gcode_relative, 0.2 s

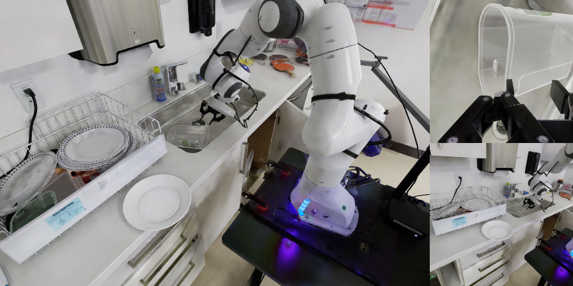R 604 -165 13, 46 23 -85, 76 39 52, 48. Camera -15 604 686, 45 -62 -64, -81 -59 0

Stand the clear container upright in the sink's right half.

G91 G1 X0.5 Y0.7 Z-3.5 A0.0 B0.0 C0.0 S47.8
